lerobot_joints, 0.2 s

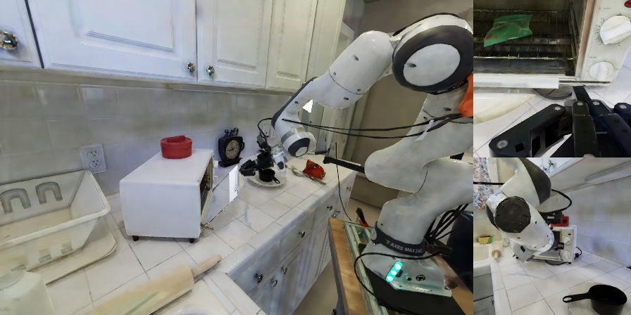R joints -103 -24 86 -147 124 124 48, 567 -81 122, 83 30 -46, 34 -94 0, 0. Camera 333 632 447, 29 -90 -32, -94 -32 5
{"j1.pos": -103.4, "j2.pos": -24.4, "j3.pos": 85.9, "j4.pos": -147.4, "j5.pos": 124.0, "j6.pos": 124.3, "j7.pos": 48.3, "grip.pos": 0}

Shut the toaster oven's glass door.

{"j1.pos": -112.6, "j2.pos": -23.6, "j3.pos": 95.2, "j4.pos": -140.1, "j5.pos": 126.2, "j6.pos": 122.1, "j7.pos": 48.4, "grip.pos": 0}
